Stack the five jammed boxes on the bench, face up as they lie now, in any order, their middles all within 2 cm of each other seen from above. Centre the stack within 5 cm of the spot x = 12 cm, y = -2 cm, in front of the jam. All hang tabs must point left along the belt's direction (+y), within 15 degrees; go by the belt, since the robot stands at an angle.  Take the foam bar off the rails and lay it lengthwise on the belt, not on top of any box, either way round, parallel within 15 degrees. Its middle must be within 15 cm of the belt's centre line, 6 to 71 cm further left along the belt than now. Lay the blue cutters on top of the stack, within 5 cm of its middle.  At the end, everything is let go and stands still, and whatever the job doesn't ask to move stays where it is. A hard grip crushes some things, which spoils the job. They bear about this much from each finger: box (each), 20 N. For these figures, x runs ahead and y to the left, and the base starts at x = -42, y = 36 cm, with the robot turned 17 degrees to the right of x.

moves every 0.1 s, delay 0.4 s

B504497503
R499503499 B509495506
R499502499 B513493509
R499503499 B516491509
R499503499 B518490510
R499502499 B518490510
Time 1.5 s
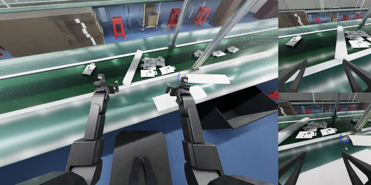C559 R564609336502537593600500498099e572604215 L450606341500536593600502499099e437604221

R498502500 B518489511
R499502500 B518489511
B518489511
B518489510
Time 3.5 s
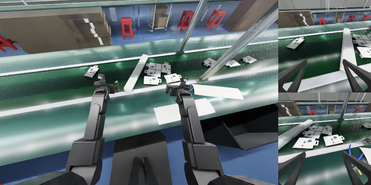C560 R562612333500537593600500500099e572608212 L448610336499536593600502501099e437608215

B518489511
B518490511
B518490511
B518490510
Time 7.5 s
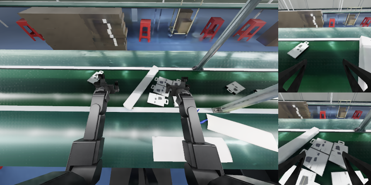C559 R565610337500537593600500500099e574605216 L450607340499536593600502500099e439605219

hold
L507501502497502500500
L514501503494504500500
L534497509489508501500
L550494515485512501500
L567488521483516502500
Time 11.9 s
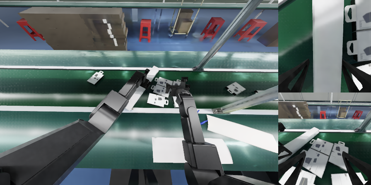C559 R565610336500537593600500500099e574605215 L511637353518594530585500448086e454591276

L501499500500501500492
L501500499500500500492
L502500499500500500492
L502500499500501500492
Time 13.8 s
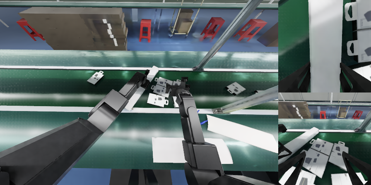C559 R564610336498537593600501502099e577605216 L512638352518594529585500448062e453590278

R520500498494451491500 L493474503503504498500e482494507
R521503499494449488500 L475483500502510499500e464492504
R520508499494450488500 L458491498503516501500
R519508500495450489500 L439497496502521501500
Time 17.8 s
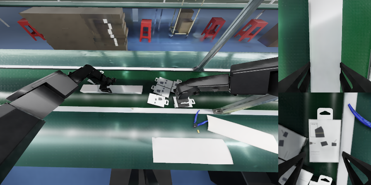C559 R582637315534594502503501400099e613532295 L444639342535594500499500400062e403558285

R502506499498501500500
R502506499
R500506499498501501500
R501507498
R501507498498502500500
R501507498
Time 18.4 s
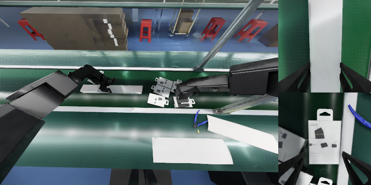C559 R583638315534594501503500400099e613533295 L444639342535594500499500400062e403558285

R499508498
R499507498
R499508497
R499508499
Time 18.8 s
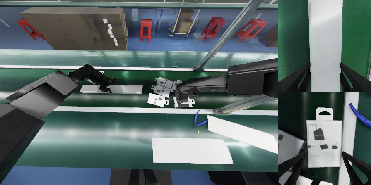C559 R584640315534594499502498400099e612534295 L444639342535594500499500400062e403558285

R500506499
R500503499
hold
hold
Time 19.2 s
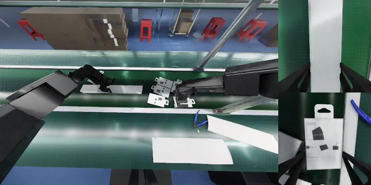C559 R584642314534594498501498400099e611535295 L444639342535594500499500400062e403558285

hold
R500501500500500500495 L500500500500500500538
R500500500500500500495 L501500501500500500538
R500500500500500500495 L500500500500500500526
R501500499500500500495 L501501500500500500507
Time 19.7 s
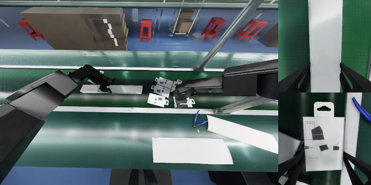C559 R583643314534594498501497400099e610536296 L444639342535594500499500400062e403558285

R501500500500499500495
hold
R501500500500500500508
hold
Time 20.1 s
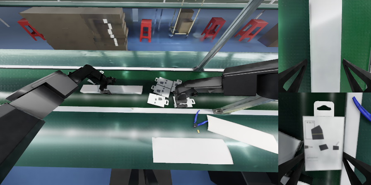C559 R583643315533594498501497400094e610536296 L444639342535594500500500400098e403558285

hold
hold
hold
hold
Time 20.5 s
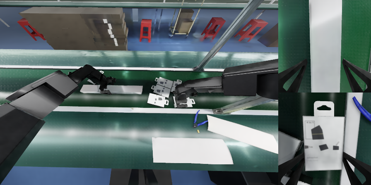C559 R583643315533594498501498400094e610536296 L444639342535594500500500400098e403558285

R501497501
R502493502
R503484503 L500496500
R502474505 L500493500
R500470505501506501500 L500484500
R498472501501512501500 L499475501
R493482490501525502500 L497468502
R488487484503537502500e519506482 L498465502
R487493476502545502500e521513478 L498462501e484480497
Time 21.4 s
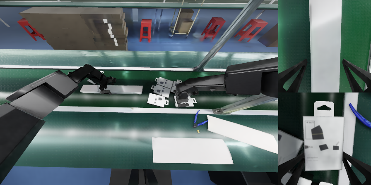C559 R584639315535594496500496400094e612534295 L445638342535594499500499400098e402557284

R484501461498551503500 L497460500502501498500e482476496
R484500461499552502500 L490464493502502497500
R483497465500552503500 L493470485501501493500
R482496465500552504500 L491480478501501491500
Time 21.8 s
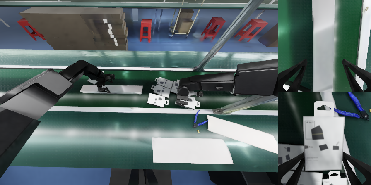C559 R583632312531594486457500410094e617532291 L445627341536593498501498400098e398555282

R483496466500552503500 L492487474501501489500
R482495466500552503500 L491499471500501491500
R482494468500553503500 L492504473499501492500e484496478
R483494469500553503500 L496501482500500494500e489493487
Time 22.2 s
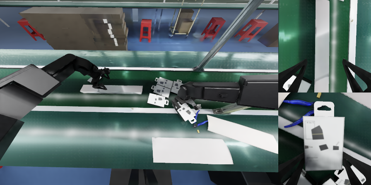C559 R579634299512594468405501468094e623540282 L444613338544590500500500400098e391548278

R484494472501553503500e503565409 L493503487500501499500
R483493472502558503500e496562398 L498502493
R479493468502566504500e491553388 L500504494
R490494469500565501500e499527395 L500503495
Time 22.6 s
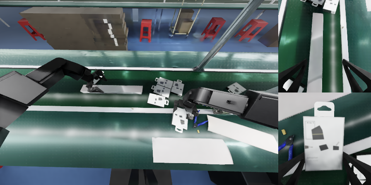C559 R574634286487594470410502543094e629552265 L441611330557582501501500400098e385548269

R501491466496564500500e505505404 L504494494497499498500e497491502
R515494476495546496500e507494433 L500493499e496487504
R513499481497518498500 L495497500
R501504504502506501500 L498497500
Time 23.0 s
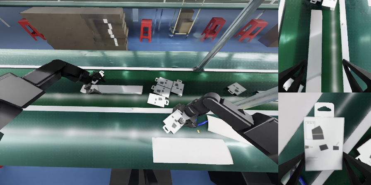C559 R565635278468594487449495586094e630569239 L439613328557582501500501400098e383547268

R499512506503502501500 L500497501
R498516501 L499497501
R498513499499502502500 L499497501
R501506499 L499498501
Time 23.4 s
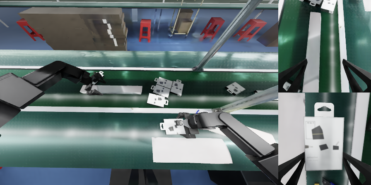C559 R567636269467594499499501600094e629571216 L440613327558581500501499400098e383546268

R502502499 Le498494503
Le498494503
L498499500
hold
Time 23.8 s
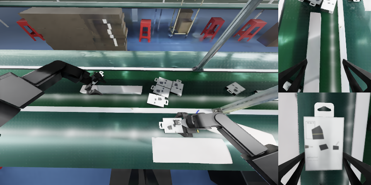C559 R567641270467594501500498600094e627574215 L441613327558581500500500400098e383545268

hold
hold
hold
R501499502
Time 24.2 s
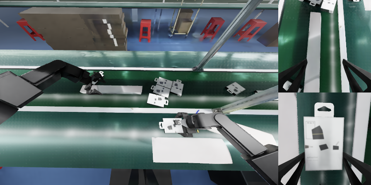C559 R567641270466594501500499600094e627574215 L440612327558582500500500400098e382544268

hold
hold
hold
hold
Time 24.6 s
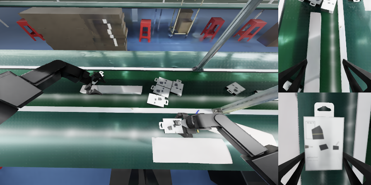C559 R567642270466594501500499600094e627574214 L440612327558582500500500400098e382544268

R500500501
R500501501
R500501501500501500514
R500500501500501500506
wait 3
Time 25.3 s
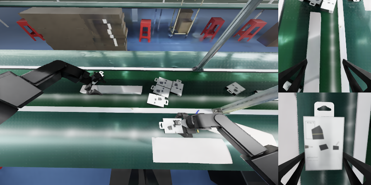C559 R567642270466594501501499600095e627574214 L440613327558582500500500400098e382544269

hold
R500497502
R501495504
R501490507
R502485509
R502480512
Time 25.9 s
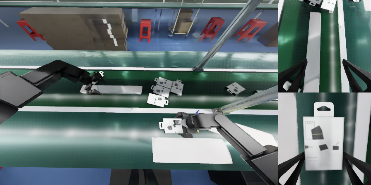C559 R567642270466594501501499600099e627574214 L440613327558582500500500400098e382544269

R503476514503498499500
R499476517504488499500
R493480519504480500500
R484485529503467500500
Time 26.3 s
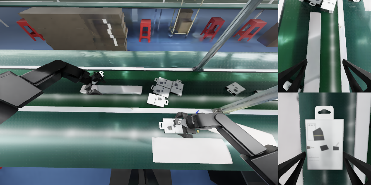C559 R566640269465594499503503600099e627574215 L440613327558582500500500400098e382544269

R480492531502456500500e485507579
R475497543503450500500e487480611
R469494540501446501500
R475493535501439499500
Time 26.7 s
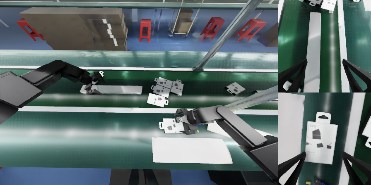C559 R565634273466594493482501598099e628572226 L440612327558582500500500400098e382544269

R477495536501430497500e446404644
R479495541501420496500e421399641
R478494547501410494500e398400631
R486494553502403491500e387405612
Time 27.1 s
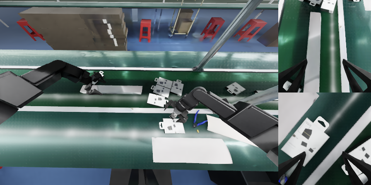C559 R555634286472593478432497573099e622567260 L440612327558582500500500400098e382544269

R494494557503400488500e386415589
R499493559505402485500e393431564
R499493559506414485500e411451539
R493496547505447491500
